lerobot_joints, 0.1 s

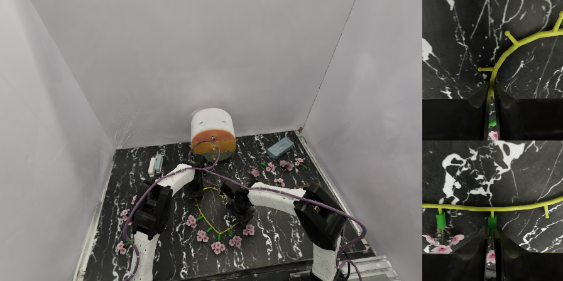R joints 42 109 71 -45 1 10, 245 -82 27, 10 6 -99, 54 -84 0, 9. L joints -26 127 97 -53 -3 -29, 371 111 15, 12 0 -99, 4 -100 1, 5. Camera -93 58 892, 69 -4 -72, -8 -100 -3
{"right_j1.pos": 41.5, "right_j2.pos": 109.1, "right_j3.pos": 71.2, "right_j4.pos": -45.5, "right_j5.pos": 0.9, "right_j6.pos": 9.9, "right_grip.pos": 10, "left_j1.pos": -25.8, "left_j2.pos": 127.4, "left_j3.pos": 96.5, "left_j4.pos": -52.8, "left_j5.pos": -3.4, "left_j6.pos": -28.7, "left_grip.pos": 5}

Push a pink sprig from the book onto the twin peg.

{"right_j1.pos": 41.5, "right_j2.pos": 108.7, "right_j3.pos": 71.2, "right_j4.pos": -45.7, "right_j5.pos": 0.9, "right_j6.pos": 10.4, "right_grip.pos": 0, "left_j1.pos": -26.1, "left_j2.pos": 127.6, "left_j3.pos": 96.7, "left_j4.pos": -52.7, "left_j5.pos": -4.3, "left_j6.pos": -28.7, "left_grip.pos": 0}
